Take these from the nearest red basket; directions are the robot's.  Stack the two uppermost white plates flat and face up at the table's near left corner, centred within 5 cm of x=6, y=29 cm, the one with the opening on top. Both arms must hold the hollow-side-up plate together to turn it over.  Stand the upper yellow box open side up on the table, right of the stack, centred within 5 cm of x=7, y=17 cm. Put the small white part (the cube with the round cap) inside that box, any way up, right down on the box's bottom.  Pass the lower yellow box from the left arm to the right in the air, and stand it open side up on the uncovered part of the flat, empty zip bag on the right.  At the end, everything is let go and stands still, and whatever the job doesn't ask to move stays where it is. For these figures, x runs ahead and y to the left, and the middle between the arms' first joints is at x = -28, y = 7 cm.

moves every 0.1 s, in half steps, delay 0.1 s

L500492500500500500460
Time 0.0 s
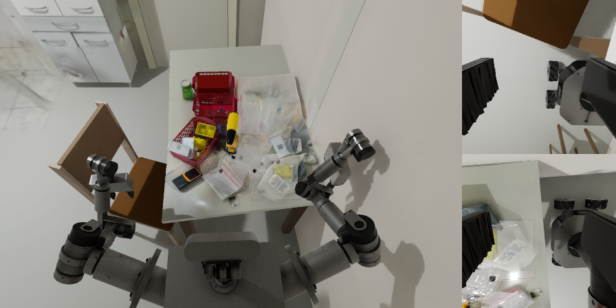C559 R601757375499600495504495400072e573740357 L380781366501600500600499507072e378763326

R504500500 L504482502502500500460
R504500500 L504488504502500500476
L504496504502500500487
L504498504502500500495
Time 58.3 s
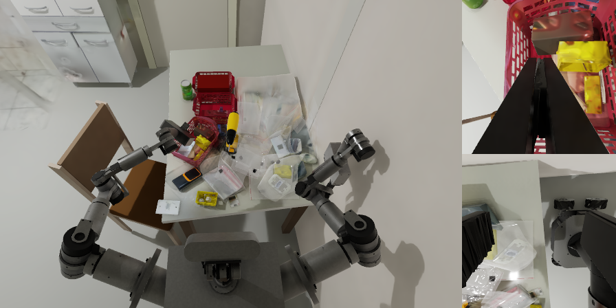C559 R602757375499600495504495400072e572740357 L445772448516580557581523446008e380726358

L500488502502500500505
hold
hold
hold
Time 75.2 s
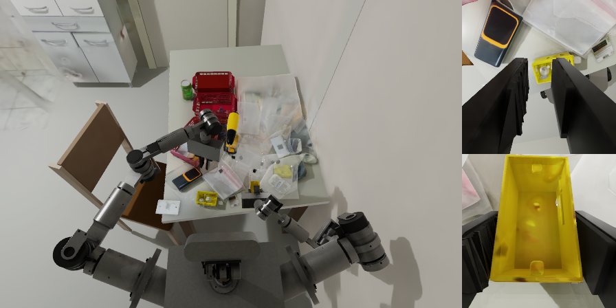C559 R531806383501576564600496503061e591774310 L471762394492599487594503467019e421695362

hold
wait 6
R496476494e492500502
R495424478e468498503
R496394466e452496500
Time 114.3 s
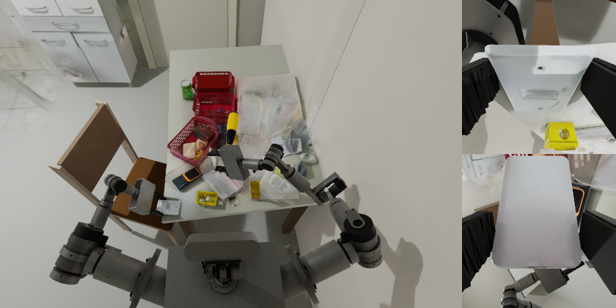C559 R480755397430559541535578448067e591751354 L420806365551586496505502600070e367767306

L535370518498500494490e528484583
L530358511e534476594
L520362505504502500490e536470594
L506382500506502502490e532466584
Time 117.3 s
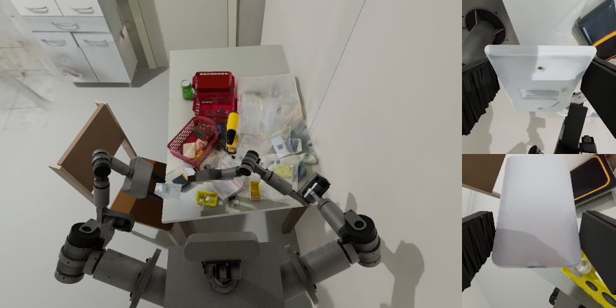C559 R458776383429568519569560541067e576751351 L426765366550586497505500600070e377758332

R471532473525464487490e476498493
R471532475527462489490e474498493
R473530475526462491490e478498493
R477530475524466491490e480498495
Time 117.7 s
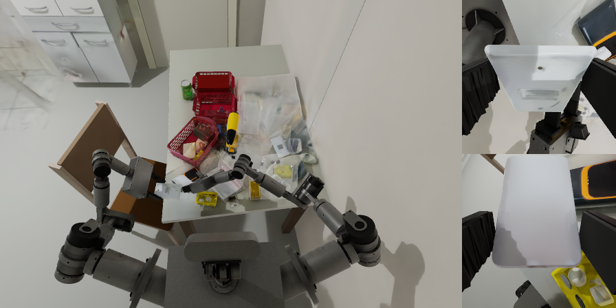C559 R453783377431571513557543570067e571750350 L426765366550586497505500600070e377758332

R477528475524466491490e478496495
R479528477524466491490e478498493
R481528477522468493490e480498493
R483526479520470493490e482498493
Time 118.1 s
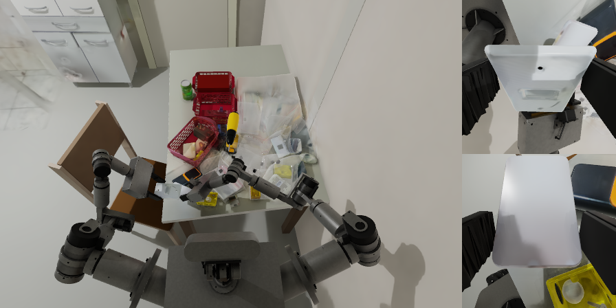C559 R448790372432573508538525589067e567750348 L426765366550586497505500600070e377758332

R485524481520472493490e482496495
R487522481520472495490e486498495
R489520485518474495490e488498493
R491518488514480497490e488498495
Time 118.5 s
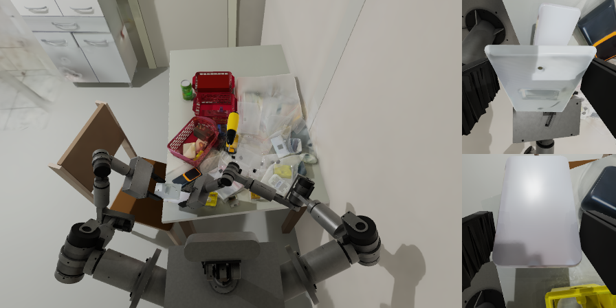C559 R445795368434575506519510598067e563749347 L426765366550586497505500600070e377758332

R491514488512482497490e490498496
R492512490512484497490e490498496
R494510492510488498490e494500498
R496508494506490498490e496500498
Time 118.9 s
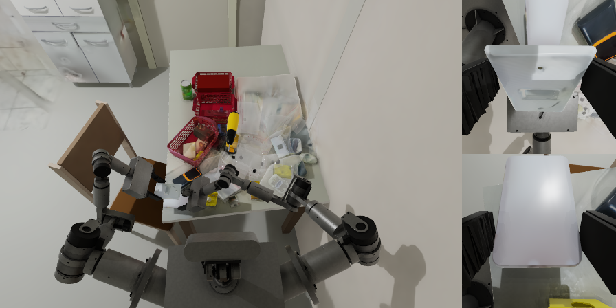C559 R443797366435576505508501600067e561749346 L426765366550586497505500600070e377758332

R498504498502494498490e496498500
Re498500500
hold
hold
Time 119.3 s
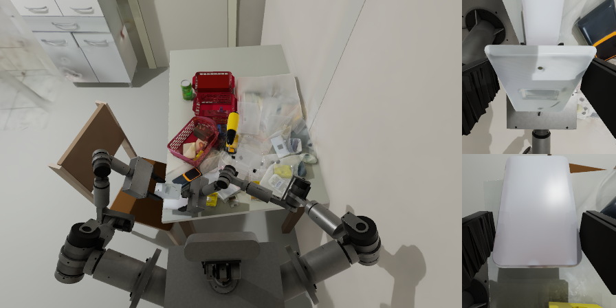C559 R443798366435576504505500600067e561749346 L426765366550586497505500600070e377758332

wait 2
R500516500e500506494
R500550498500502498490e499514484
R502556496e497514482
R502528496e498508492
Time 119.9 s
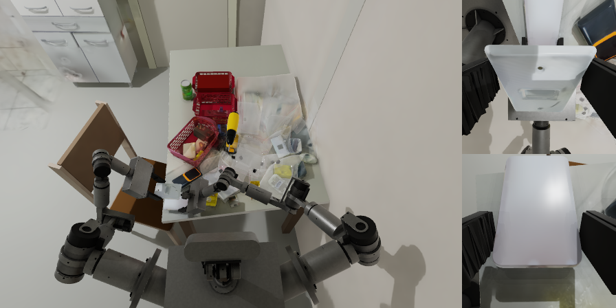C559 R443804366436577504506500600067e560750344 L426765366550586497505500600070e377758332

R500506500
hold
hold
hold
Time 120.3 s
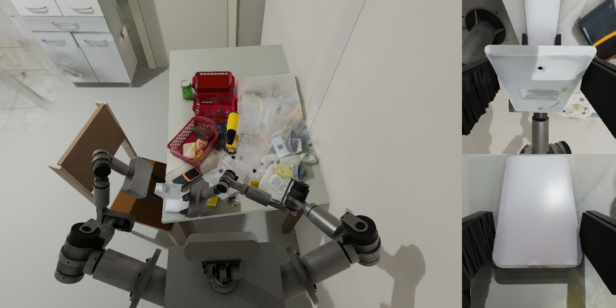C559 R443807366436577504506500600067e560751343 L426765366550586497505500600070e377758332

hold
R500500500500500500514
R500500500500500500505
hold
hold
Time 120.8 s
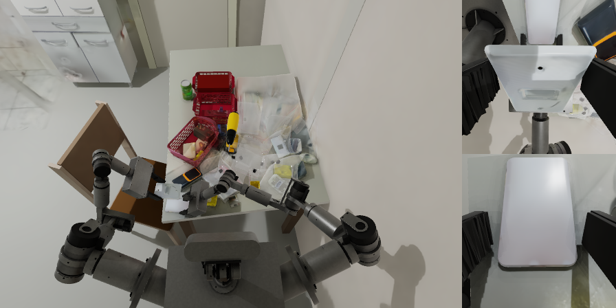C559 R443807366436577504506500600073e560751343 L426765366550586497505500600070e377758332

hold
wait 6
R504490496e504500502
R515460489502496498500e512500509
R529428483506492498500e519498515
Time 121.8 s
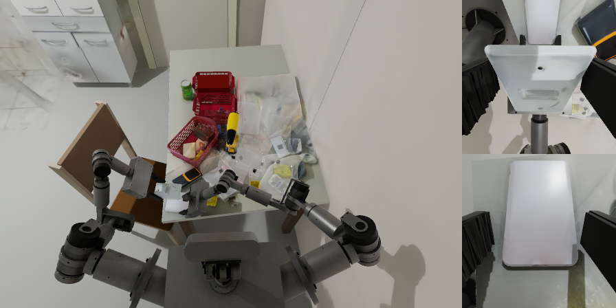C559 R444803364437578503504499600072e562751344 L426765366550586497505500600070e377758332

R542412490508494496500e527498519
R552414496510496496500e527496519
R550424502512498499500e525498515
R536454506510500498500e516498509
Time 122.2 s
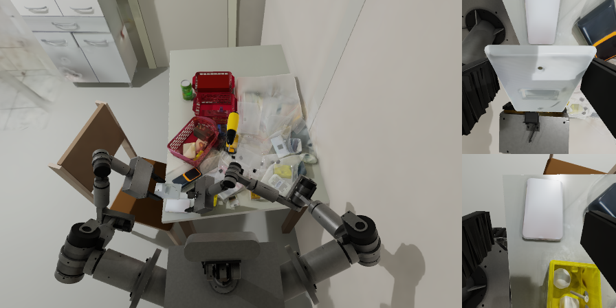C559 R454786362439579506500493600072e566750347 L426765366550586497505500600070e377758332

R512482503e506498504
hold
hold
hold
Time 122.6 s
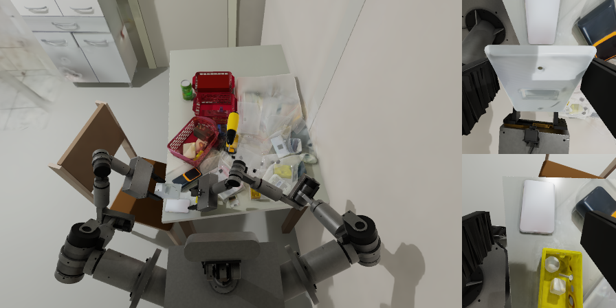C559 R456782363438578509500489599072e568751348 L426765366550586497505500600070e377758332

hold
R504502504502502498500e500502498
R514506511506502498500e506510492
R525512519514502497500e515520485
R539514528520506495500e519526477
R552514538524508493500e525532471
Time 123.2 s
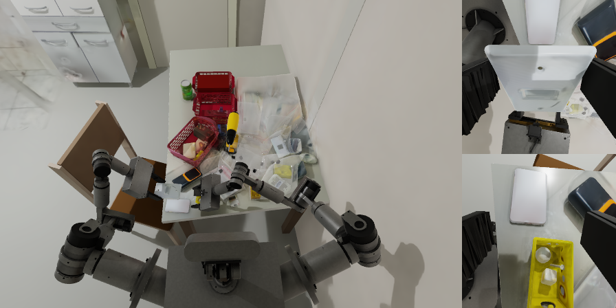C559 R462784367441579519503479598072e571754345 L426765366550586497505500600070e377758332

R566512545528510491500e530536465
R578506552531516489500e532538459
R586498554531520489500e532536455
R596492554531520489500e534536453
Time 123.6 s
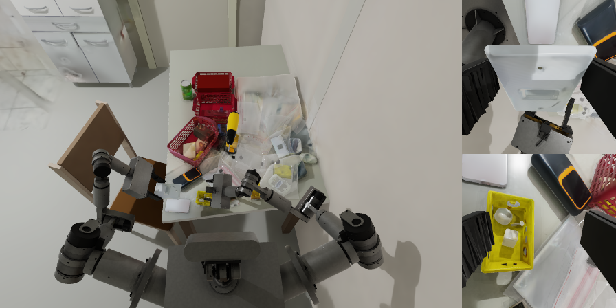C559 R476785377450577540510459591072e576761338 L426765366550586497505500600070e377758332

R602488553527522489500e534532453
R604484547525524489500e532528455
R598482538523524489500e528522459
R585484528516520491500e522518465
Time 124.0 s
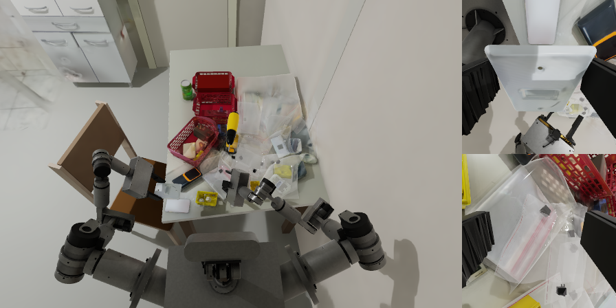C559 R501781390467568565522438575072e583767328 L426765366550586497505500600070e377758332

R565486519510516494500e517512473
R540492510506510496500e511508484
R514498503e506502494
hold
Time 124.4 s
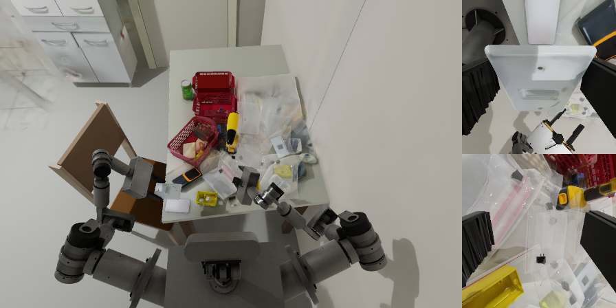C559 R510779393475565571525433570072e586769324 L426765366550586497505500600070e377759332

hold
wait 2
L504514502e498508490
L514550507496500496490e498522466
L522594509494500496490e497536438
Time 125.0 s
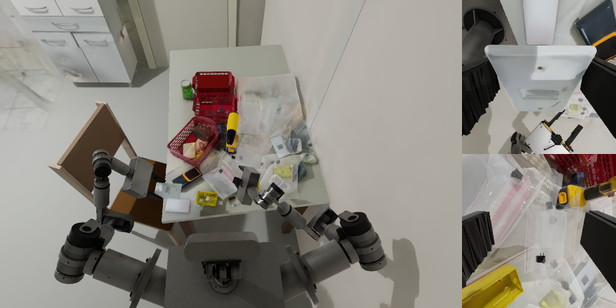C559 R511779393475565571525433570072e586769324 L427769367552586497505500600070e377761328

L516628507e496542420
L504642498498500504490e496540412
L495630488500500508490e497530422
L493586488500500506490e498518448
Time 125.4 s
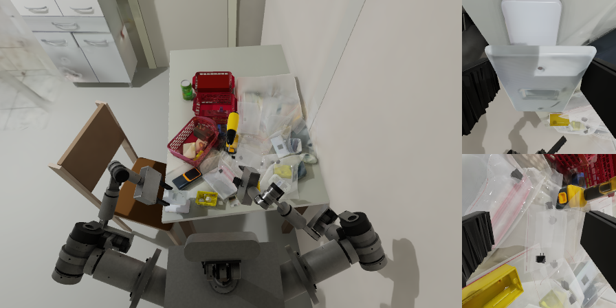C559 R511779393475565571525433570072e586769324 L428797369550587497505500600070e376767315

L496532492e499506480
L498506496
hold
hold
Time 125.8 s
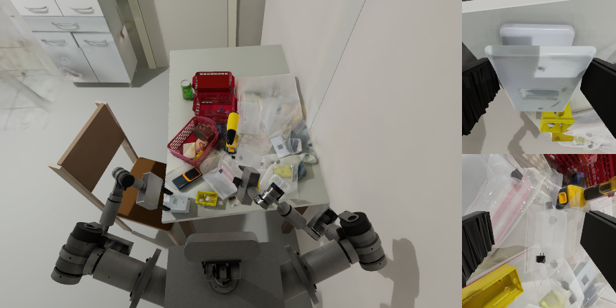C559 R511779393475565571525433570072e586769324 L428801367549587497505501600070e376769309

hold
L504514498e502502494
L508538496e503506480
L508542492e505508478
L504520492e503504488
L502504498
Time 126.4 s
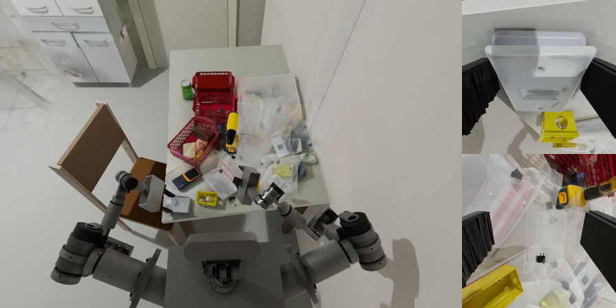C559 R511779393475565571525433570072e586769324 L429807366549587497505501600070e376770307

hold
hold
hold
L500500500502502500514
hold
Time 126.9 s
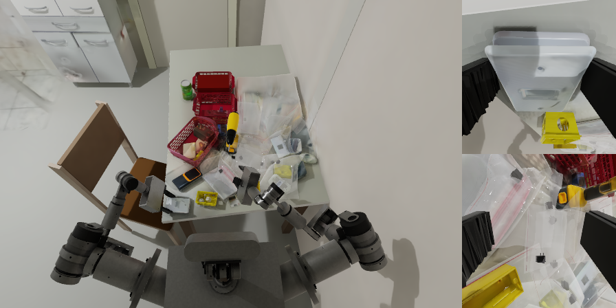C559 R511779393475565571525433570072e586769324 L429808367549587497505501600071e376770306

hold
hold
hold
hold
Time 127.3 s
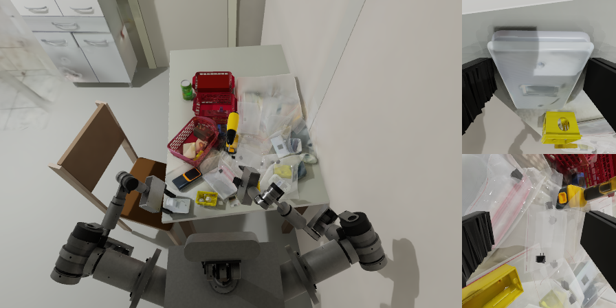C559 R511779393475565571525433570072e586769324 L429808366549587497506501600074e376770308

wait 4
L496484502e498498510
L490442508498498498500e494490534
L481400511e494480556
L473384513e491474568
L472396509504502500500e491474562
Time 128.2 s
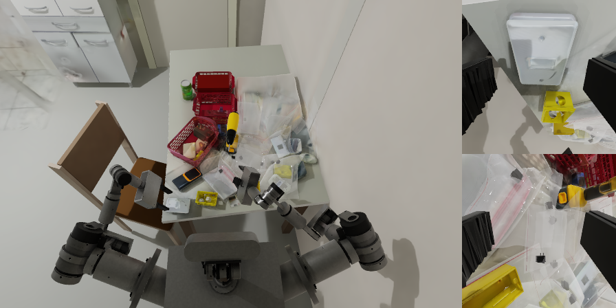C559 R511779393475565571525433570072e586769324 L426790367550587495505502600074e375767315

L478432503e496482540
L492474504e499492516
L500494502
hold
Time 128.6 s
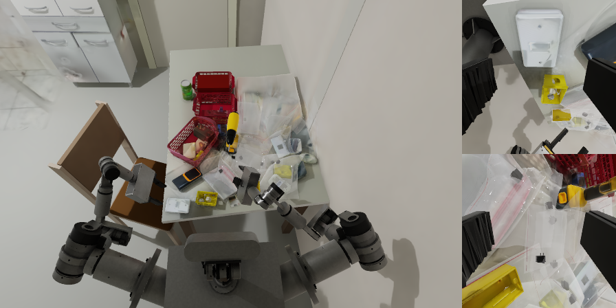C559 R511779393475565571525433570072e586769324 L423781367549587496506501600074e375764321

hold
hold
hold
hold
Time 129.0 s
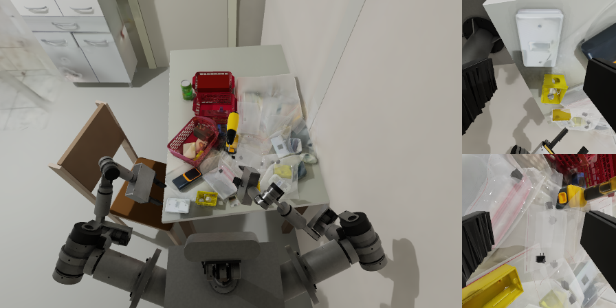C559 R511779393475565571525433570072e586769324 L423781367549587496506501600074e375764321

hold
hold
hold
hold
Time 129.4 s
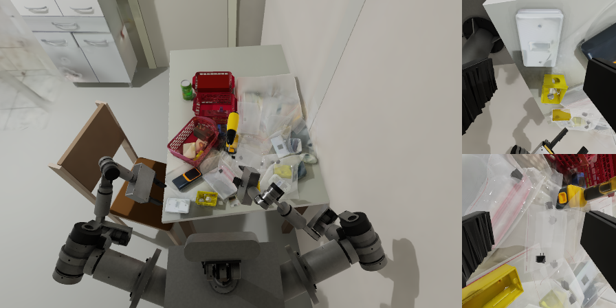C559 R511779393475565571525433570072e586769324 L423781367549587496506501600074e375764321

hold
hold
hold
hold
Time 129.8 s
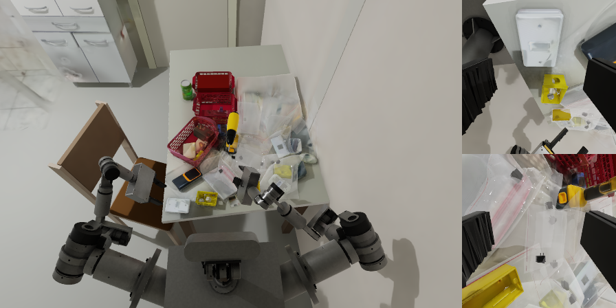C559 R511779393475565571525433570072e586769324 L423781367549587496506501600074e375764321

done
